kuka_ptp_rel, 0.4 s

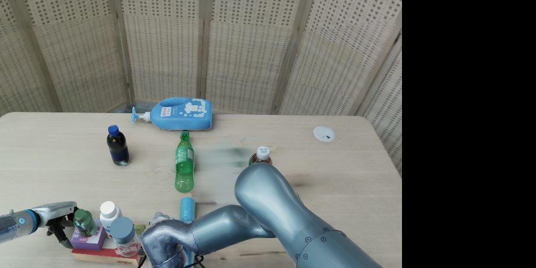R joints 93 -120 25 -64 34 59 -40, 322 115 28, -16 84 -52, 90 -9 -43, 38, tips -41 90 115, -60 124 132, -60 81 85, -71 68 75, -75 71 47. L joints -40 -79 3 -64 98 32 -49, 343 288 24, -38 -56 -73, 92 -13 -38, 41, tips -11 89 122, 4 125 139, 8 93 80, 28 73 79, 49 83 86. Camera -12 -20 827, 67 -1 -74, 1 -100 2

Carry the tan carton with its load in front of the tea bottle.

R: PTP_REL {A1 0.34, A2 0.66, A3 0.14, A4 -1.09, A5 0.22, A6 0.87, A7 0.35}
R: GRIP(37.3)
L: PTP_REL {A1 -0.11, A2 0.93, A3 -0.28, A4 -1.15, A5 -0.12, A6 -0.36, A7 0.49}
L: GRIP(38.9)
